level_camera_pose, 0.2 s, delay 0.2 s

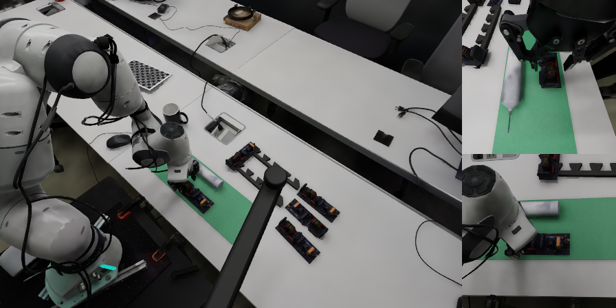R -180 929 492, -1 100 0, -69 -1 -72, 67. Camera 977, 0 82 57, 100 0 0
R455732373499600500431499428067

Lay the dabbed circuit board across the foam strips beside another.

R455733373499600500431499428006
